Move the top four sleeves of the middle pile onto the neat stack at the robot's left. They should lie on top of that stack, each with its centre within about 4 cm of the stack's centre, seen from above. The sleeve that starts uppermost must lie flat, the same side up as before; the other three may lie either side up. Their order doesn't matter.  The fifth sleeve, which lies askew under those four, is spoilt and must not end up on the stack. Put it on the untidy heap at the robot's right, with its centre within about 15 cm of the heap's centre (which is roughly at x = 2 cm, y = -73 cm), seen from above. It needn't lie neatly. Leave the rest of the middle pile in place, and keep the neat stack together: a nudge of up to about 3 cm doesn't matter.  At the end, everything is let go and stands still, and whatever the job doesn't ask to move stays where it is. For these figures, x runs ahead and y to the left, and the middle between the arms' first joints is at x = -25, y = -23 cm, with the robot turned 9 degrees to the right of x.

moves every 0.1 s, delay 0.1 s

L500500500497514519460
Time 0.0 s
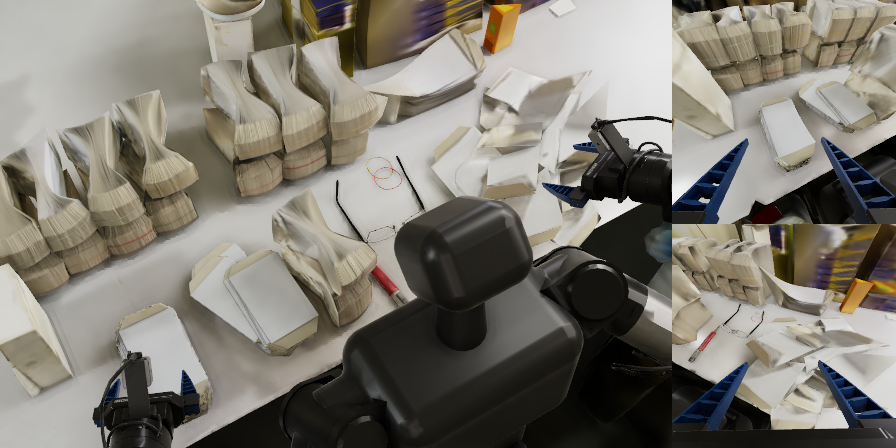C563 R599872472434559547561505579101e653848376 L423873370490559580599498514101e475863283

L500500500493528538460
L500499501493531542463e504498498
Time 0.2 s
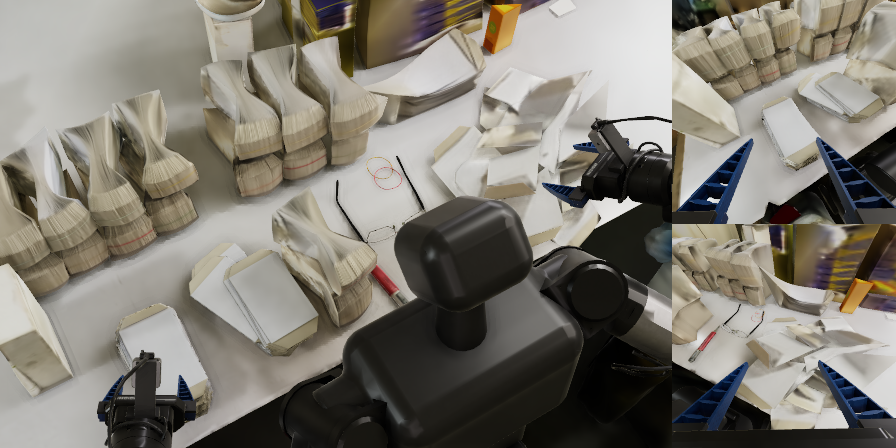C563 R599872472434559547561505579101e653848376 L422874370490559580598519498078e475864283

L500499501493531542482e507494495
L502502499492530542493
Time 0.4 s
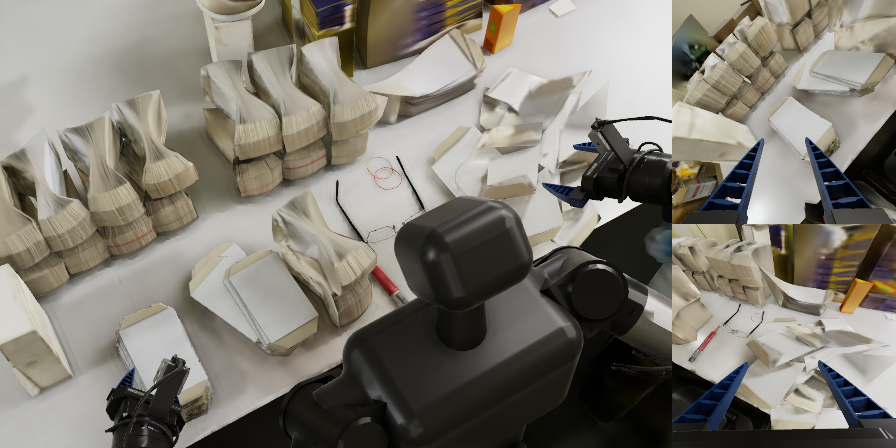C563 R599872472434559547561505579101e653848376 L422873370489559580577556469051e476864283

L501501500493530542500
L500499501493531543500e505500499
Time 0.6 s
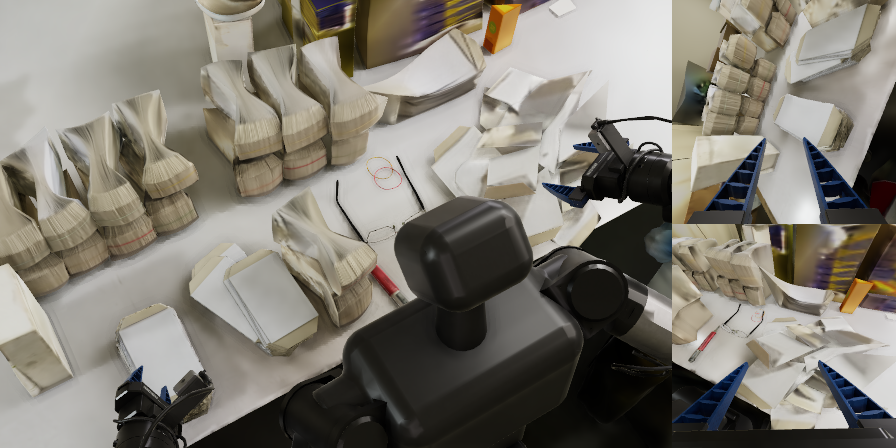C563 R599872472434559547561505579101e653848376 L422873370489559580546574452051e477865283

L500498501493531543500e506495495
L502502499492531542500
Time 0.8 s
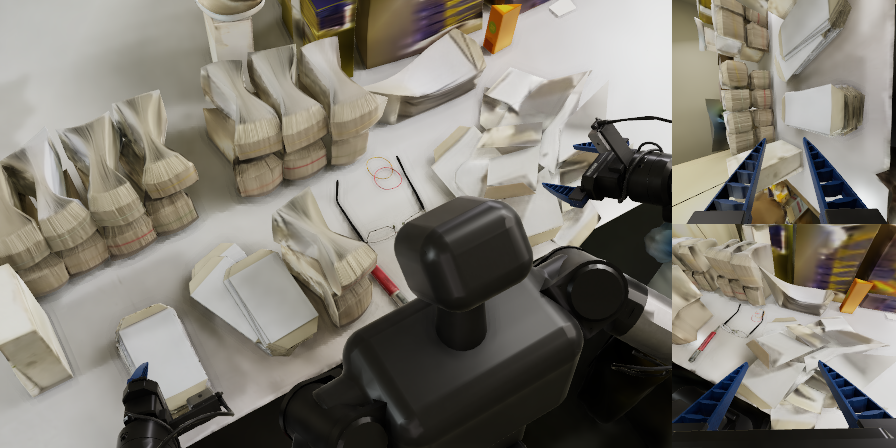C563 R599872472434559547561505579101e653848376 L422872370488558580516581444051e478866284

L501501500492531542500
L500500501496517523500e502499499
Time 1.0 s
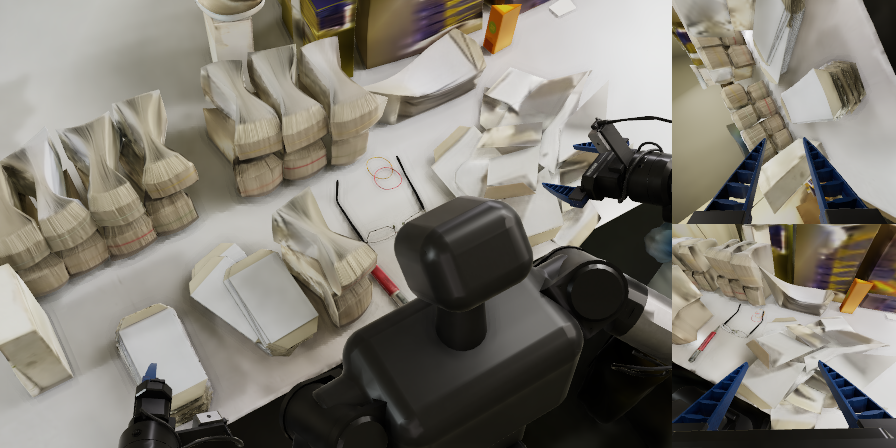C563 R599872472434559547561505579101e653848376 L422873370489559580475576441051e478866284

L499499500500503504500e503493495
hold
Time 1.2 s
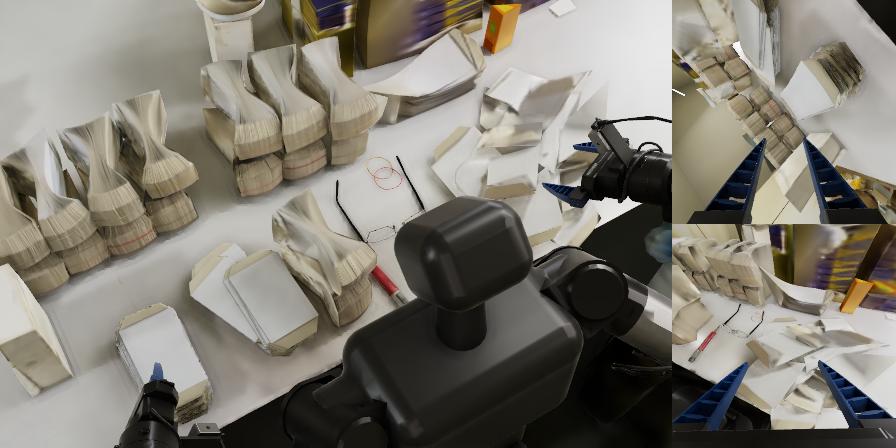C563 R599872472434559547561505579101e653848376 L422872371488558581461572443051e479866284

hold
hold
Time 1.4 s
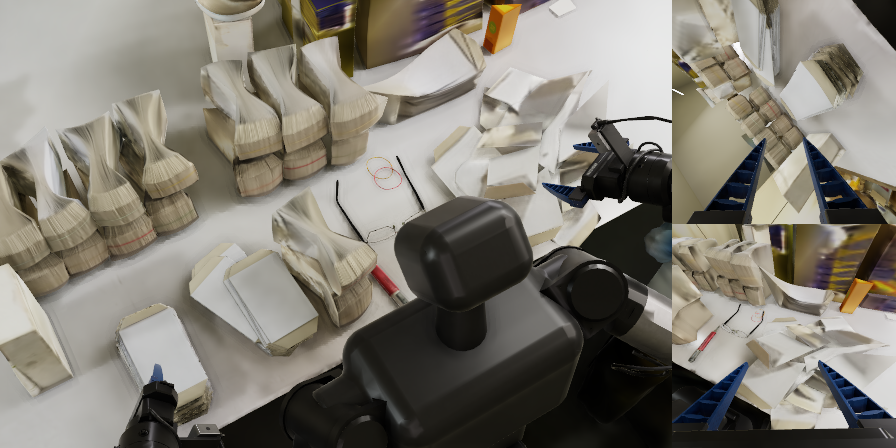C563 R599872472434559547561505579101e653848376 L422873370488558580461572442051e479865283

hold
L503501503500501500500e501499499
L511505509501505500500e501497498
L522510518503510499500e502495497
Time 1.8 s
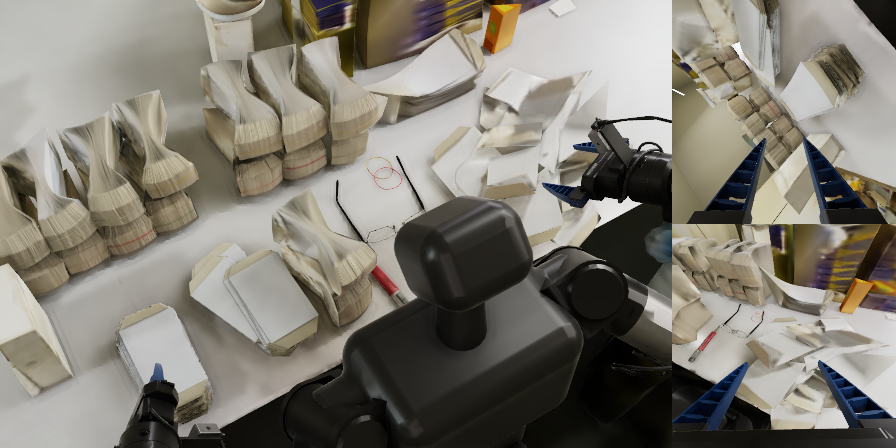C563 R599872472434559547561505579101e653848376 L423873371490558581460572443051e479865283

L532514524504514496500e503493495
L541516528506516494500e503491494
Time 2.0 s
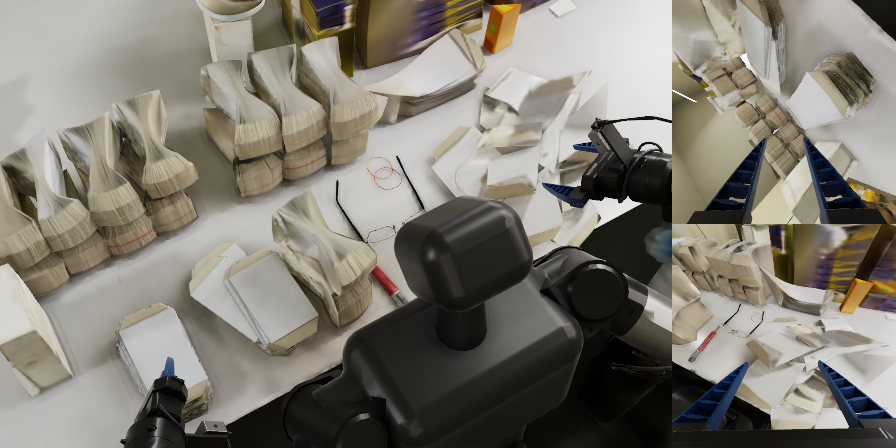C563 R599872472434559547561505579101e653848376 L428875375497555583456574449051e480864282

L548517528509516493500e506490493
L553517526511515491500e508488492
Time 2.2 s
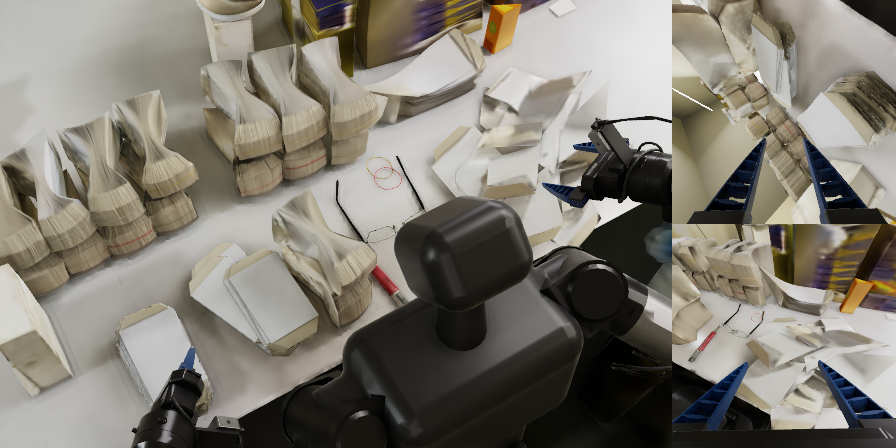C563 R599872472434559547561505579101e653848376 L437878381510550586454579459051e480862281

L554516524511512489500e508487492
L552515520511507487500e509486492
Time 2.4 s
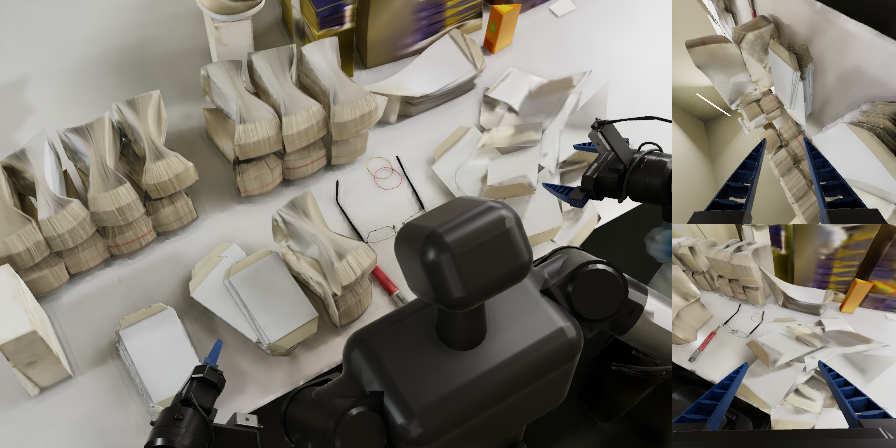C563 R599872472434559547561505579101e653848376 L448881386521542588455584471051e482860279

L548514516511503486500e510485492
L543515511509499485500e510484492
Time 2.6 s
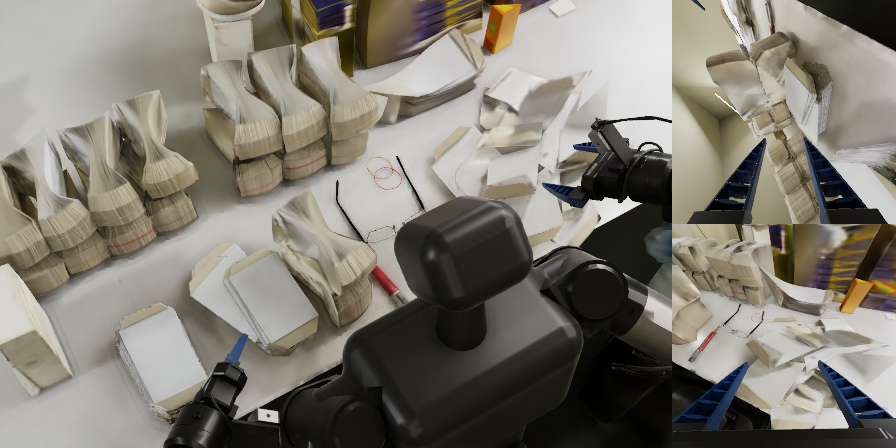C563 R599872472434559547561505579101e653848376 L458884390528532590462590480051e484857277

L538516507506496485500e510484493
L534518503504493485500e510484494
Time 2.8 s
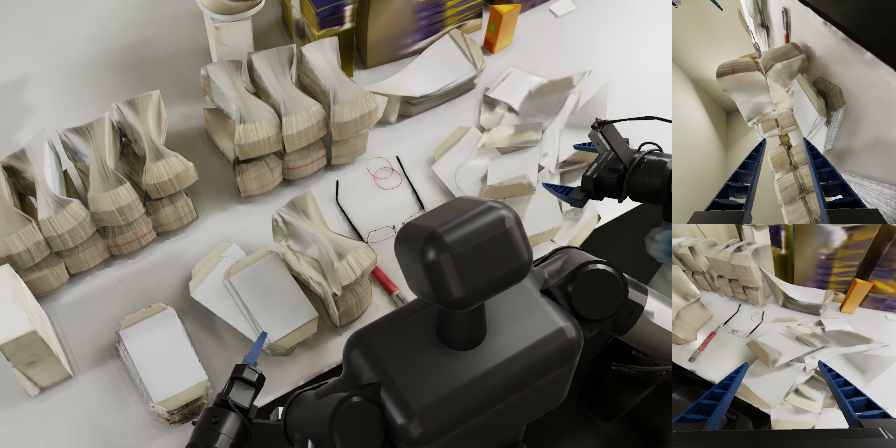C563 R599872472434559547561505579101e653848376 L466887392530523593472595485051e486854276

L529518500501492487500e510485494
L525519497498492488500e509487495
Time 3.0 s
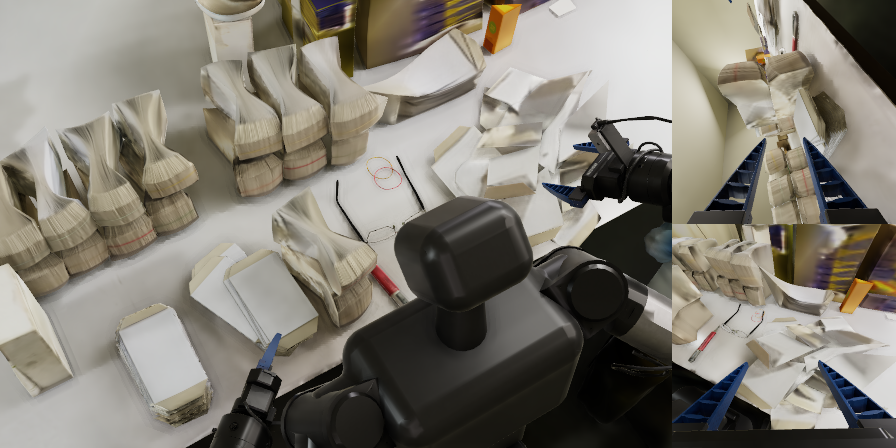C563 R599872472434559547561505579101e653848376 L473891392526519595482597486051e487850275

L521516496498494490500e507489497
L516513496498495492500e504492498
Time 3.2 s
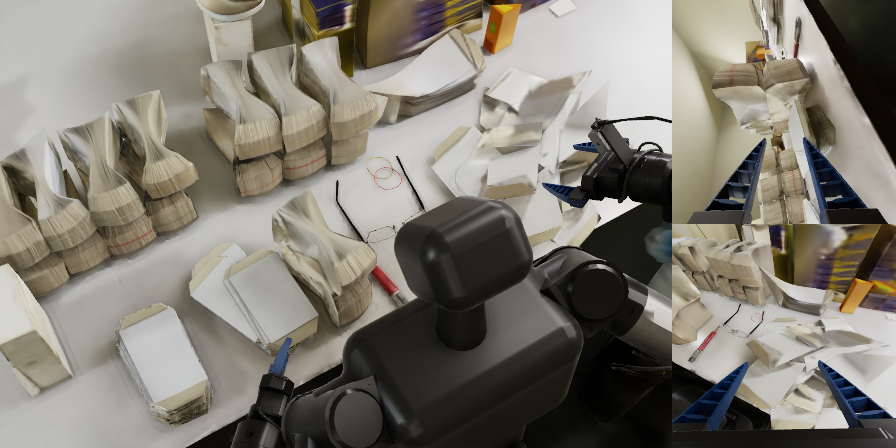C563 R599872472434559547561505579101e653848376 L477894391522518596490598483051e489848274

L509508498498497496500e503495499
L505503499e501498499
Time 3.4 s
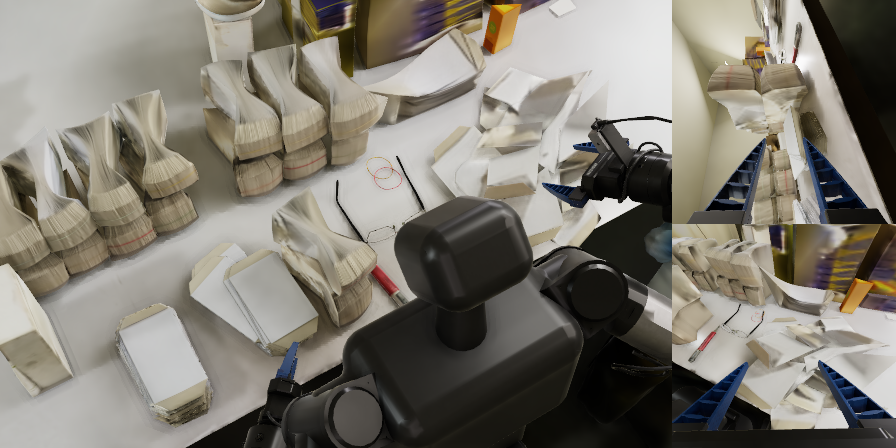C563 R599872472434559547561505579101e653848376 L480897391520519596495598481051e490847273

hold
hold
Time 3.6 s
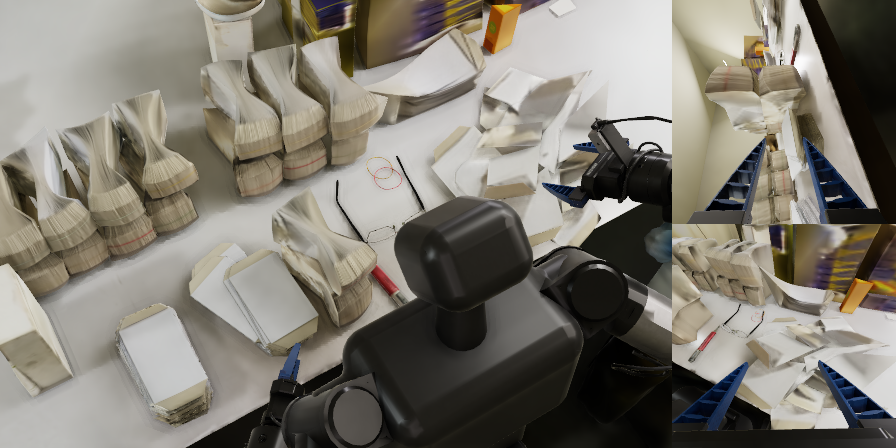C563 R599872472434559547561505579101e653848376 L480897390520520596495598481051e490846273

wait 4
L500504504
L500508508
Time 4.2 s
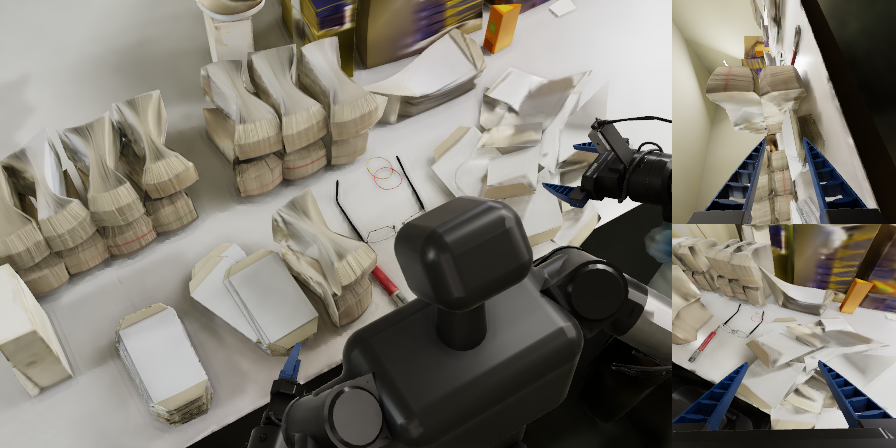C563 R599872472434559547561505579101e653848376 L481898391520520596496598481051e490847273

L500509510
L500509510
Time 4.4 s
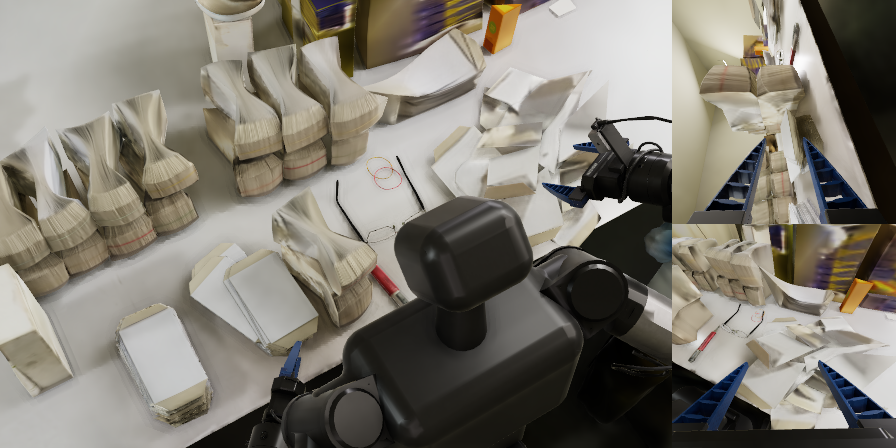C563 R599872472434559547561505579101e653848376 L481900393520520596496598481051e489849274

L500508511
L500507511
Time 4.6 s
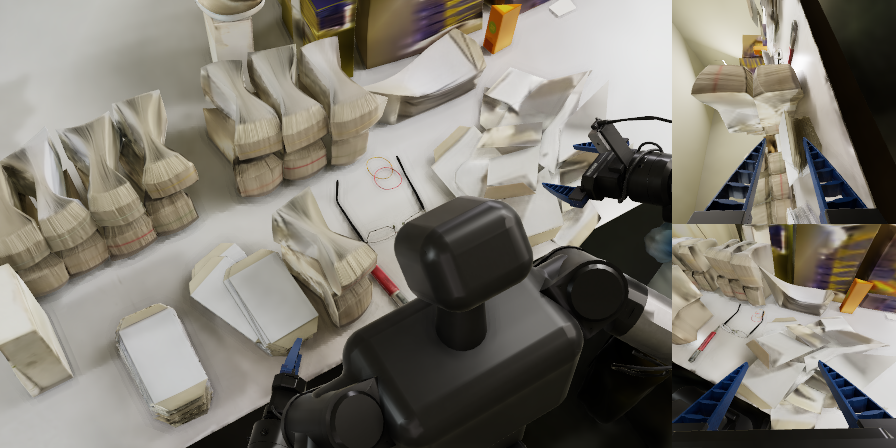C563 R599872472434559547561505579101e653848376 L481901395520520596496598481051e487852275

L501504512
L501502513
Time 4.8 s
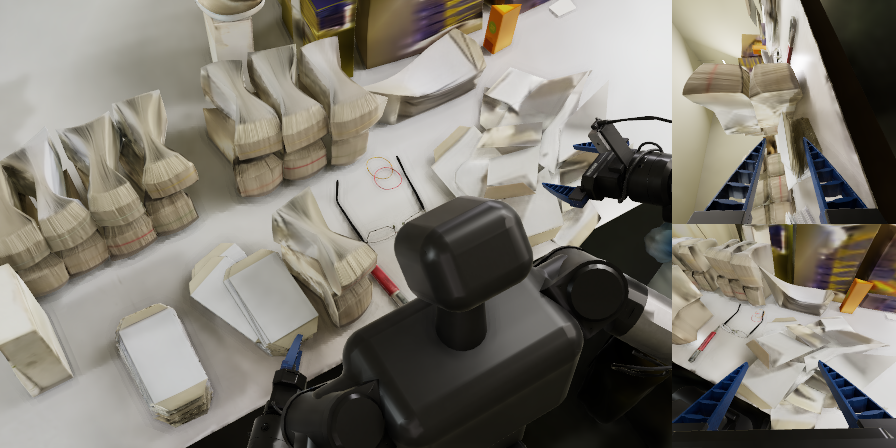C563 R599872472434559547561505579101e653848376 L481902397520520596496598481051e486853276

L501499514
L502498515
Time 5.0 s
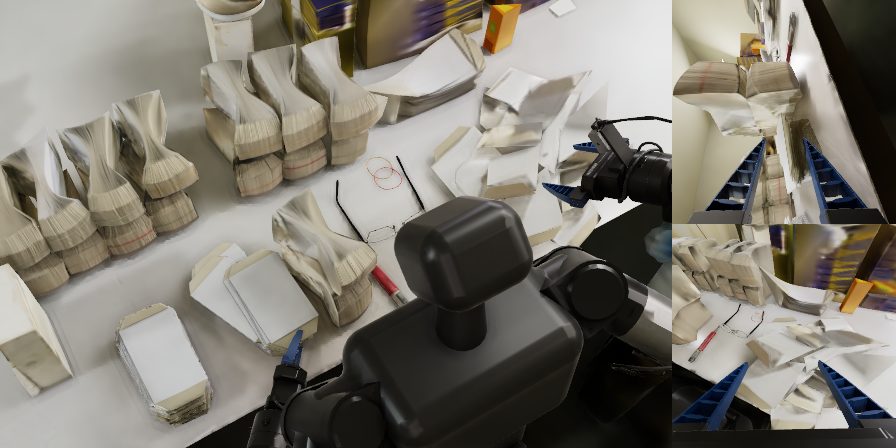C563 R599872472434559547561505579101e653848376 L481903400519520596496598480051e483856277

L502499515
L502499514
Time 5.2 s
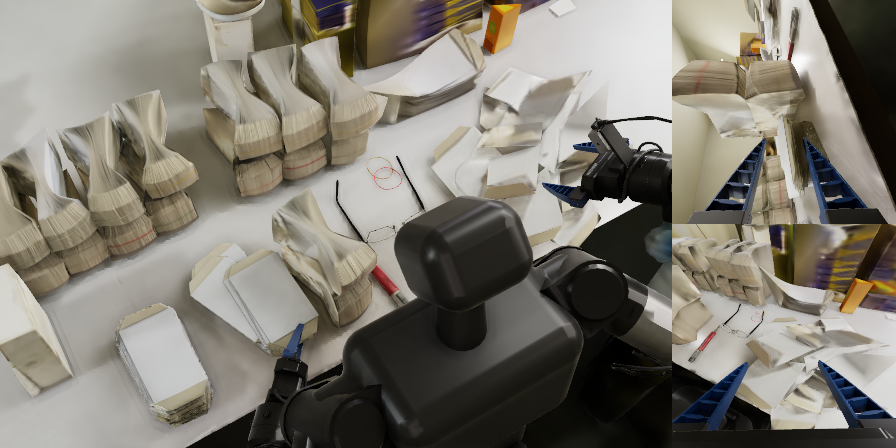C563 R599872472434559547561505579101e653848376 L481903402519520596496598480051e482857278

L501499508501501500460
L501499503501501500460
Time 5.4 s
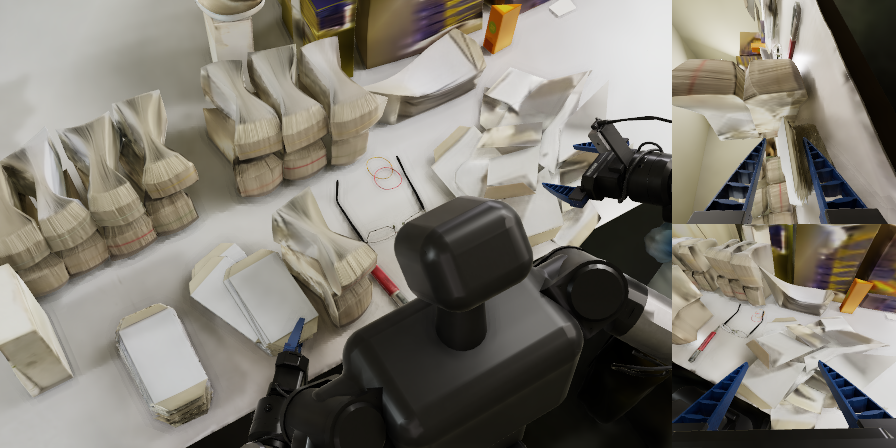C563 R599872472434559547561505579101e653848376 L482902405520520596496598481044e480858279

L500500501500501500464
L499500501500500500483
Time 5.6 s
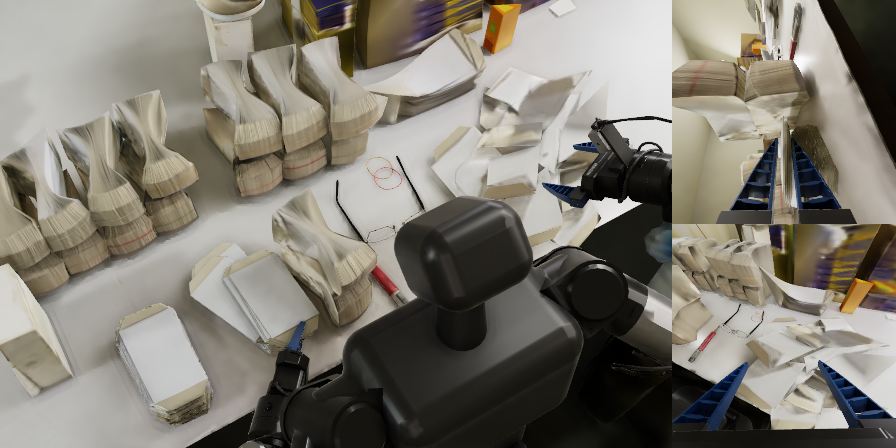C563 R599872472434559547561505579101e653848376 L482902405520519596496598481013e479859279

L499500500500500500491
L499500500500500500492
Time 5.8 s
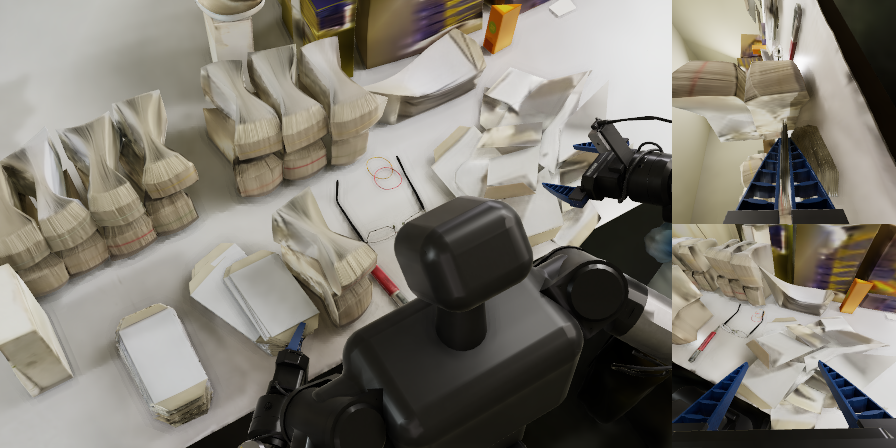C563 R599872472434559547561505579101e653848376 L482902405521519596496598481009e479859279

L499500500500500500492
L499493500
L499485500
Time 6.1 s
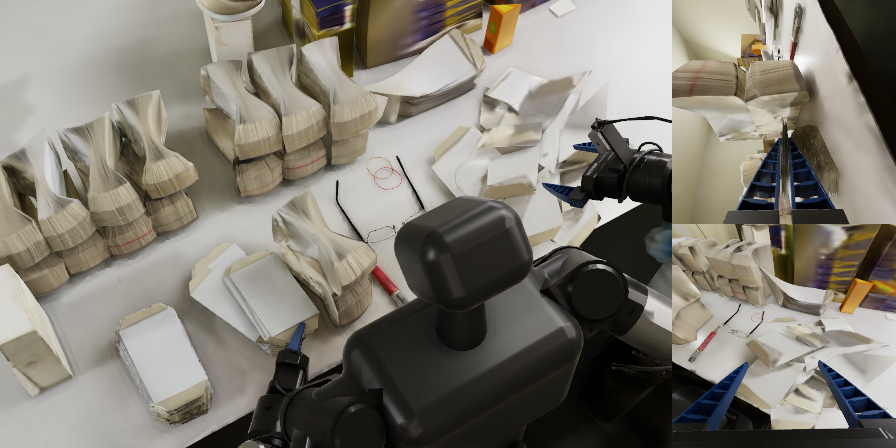C563 R599872472434559547561505579101e653848376 L482902405521519596496598481009e479858279

L493477496501500500492
L486474492502500500492
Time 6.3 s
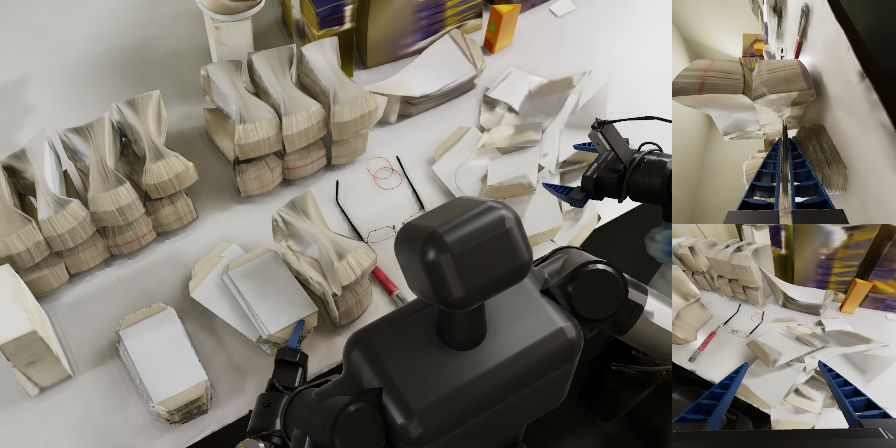C563 R599872472434559547561505579101e653848376 L481897405520519596496598482009e478855278

L477472487504501500492
L471471484505501500492
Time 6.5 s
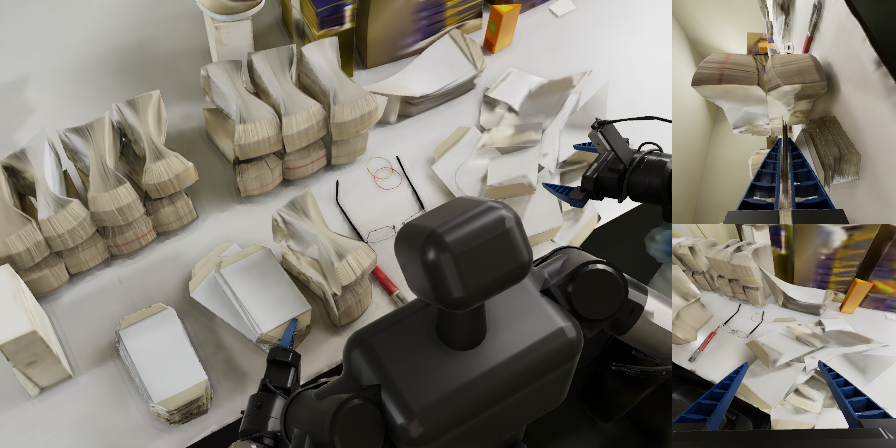C563 R599872472434559547561505579101e653848376 L477891402522515596497599485009e478852277

L466473483505500500492
L466472482505500500492
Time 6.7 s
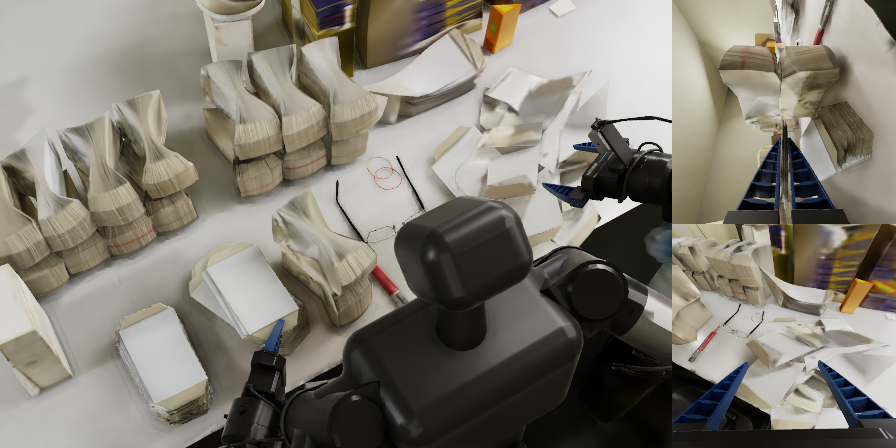C563 R599872472434559547561505579101e653848376 L472886400522512597498599488009e479850276

L479484489
L493497497
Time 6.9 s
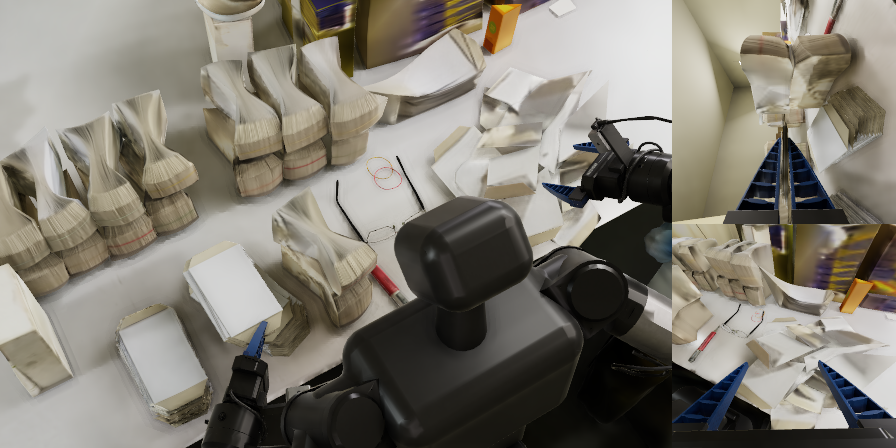C563 R599872472434559547561505579101e653848376 L466881397522509597498600491009e479848275

L500500500
hold
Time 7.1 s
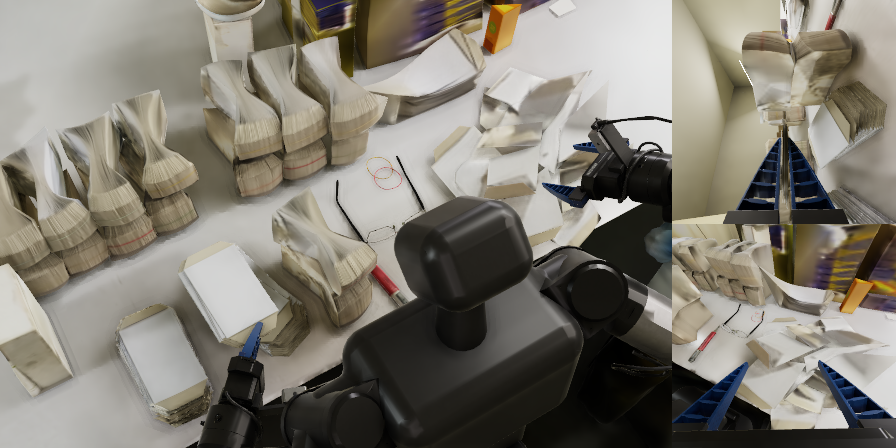C563 R599872472434559547561505579101e653848376 L465881397522509597498600491009e479848275

L497502498e500502500
L490506492e500505501
L480512485500501501492e500508503
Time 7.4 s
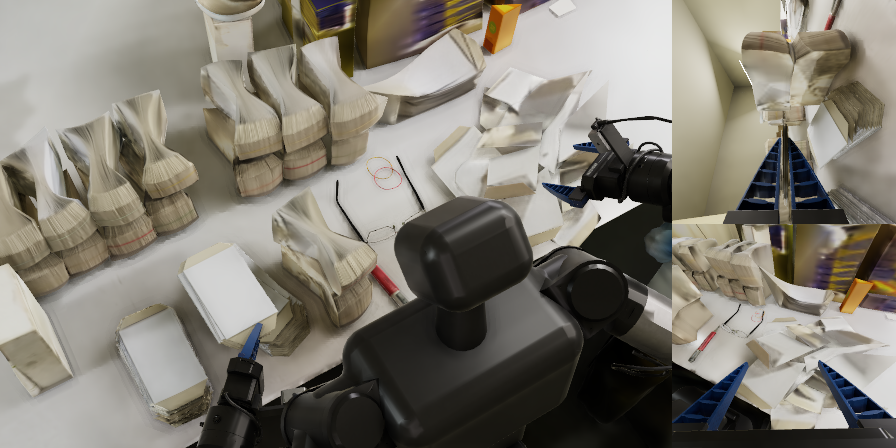C563 R599872472434559547561505579101e653848376 L464882396522509597498600491009e479848275

L471516478500501502492e498512504
L465518471e498515505
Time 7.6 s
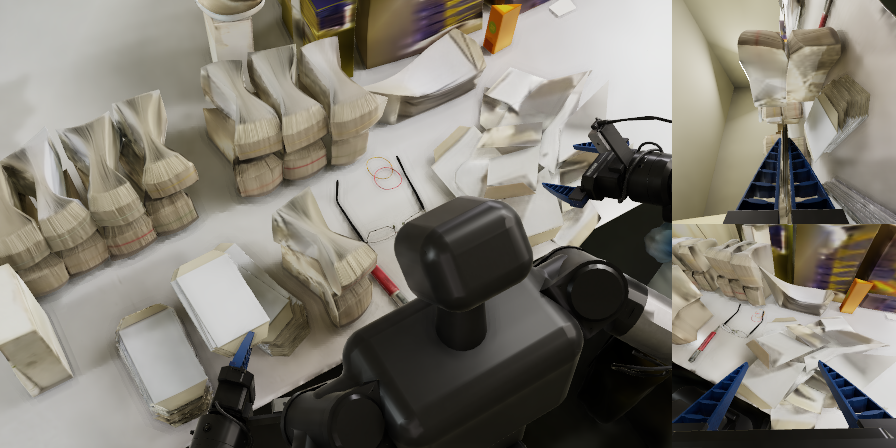C563 R599872472434559547561505579101e653848376 L459884392523509597497600491009e479850276

L464518465e499516506
L466516462501500500492e498517507
